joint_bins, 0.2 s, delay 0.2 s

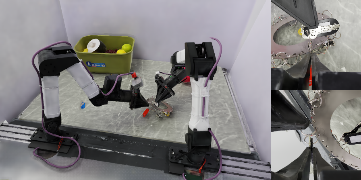R joints 13 120 83 -80 -51 -24, 235 -128 100, -45 69 -57, 19 -55 -81, 4. L joints -55 103 32 57 18 3, 212 -82 90, 29 -94 -21, -96 -29 1, 2. Camera -452 -143 705, 77 14 -62, 17 -98 0

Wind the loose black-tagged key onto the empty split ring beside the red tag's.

128 128 128 128 128 128 0 128 127 128 127 128 128 0
